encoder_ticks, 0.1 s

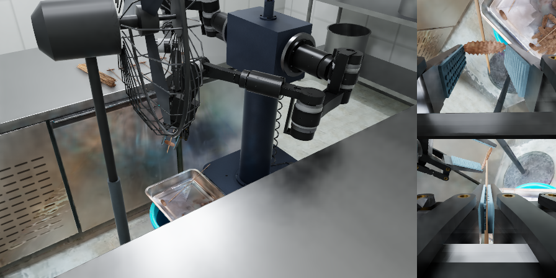R joints -9 29 -120 82 33 50, 417 -30 742, 40 68 -61, 31 -73 -61, 1. L joints -7 73 -75 92 -74 -105, 499 50 707, 29 -22 -93, -66 66 -36, 43. Camera 1024 1099 1522, -46 -69 -56, -83 56 0
1943,2376,680,2981,2421,2620,1,1973,2884,1193,3099,1210,858,43

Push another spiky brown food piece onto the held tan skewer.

1943,2376,680,2981,2421,2620,0,1970,2891,1200,3094,1206,861,43
